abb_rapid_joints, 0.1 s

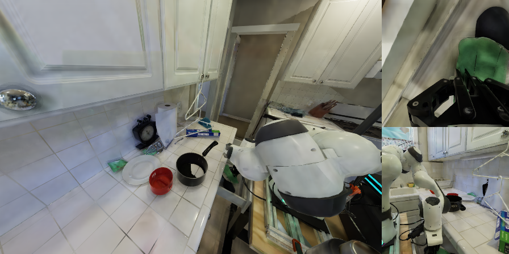R joints 67 70 -44 -154 126 126 -34, 231 -92 -146, -1 2 -100, 82 57 0, 9. Camera 321 561 584, 39 -76 -51, -87 -49 7
MoveAbsJ [66.7,70.4,-44.0,-154.4,125.6,125.8,-34.1], vmax, fine, tool0;
g_MoveTo 9.5;

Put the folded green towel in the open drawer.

MoveAbsJ [66.0,71.9,-43.6,-154.3,127.6,125.9,-36.3], vmax, fine, tool0;
g_MoveTo 0.0;
